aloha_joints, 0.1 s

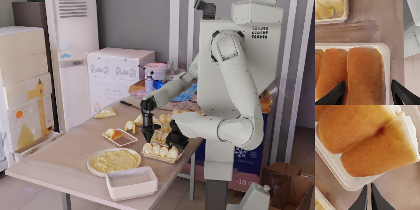R joints -33 -28 71 99 33 -19 72, 401 63 46, -7 29 -96, 76 64 14, 5. L joints -23 55 -27 -128 -33 16 56, 233 158 58, 5 -41 -91, -92 34 -20, 60. Camera 124 1788 903, 12 -93 -34, -99 -13 0
[-0.410, 0.966, -0.468, -2.235, -0.579, 0.274, 0.983, 0.67, -0.578, -0.497, 1.232, 1.736, 0.571, -0.340, 1.252, 0.06]

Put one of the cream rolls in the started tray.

[-0.403, 0.958, -0.475, -2.223, -0.584, 0.267, 0.981, 0.55, -0.571, -0.493, 1.235, 1.726, 0.570, -0.329, 1.239, 0.06]
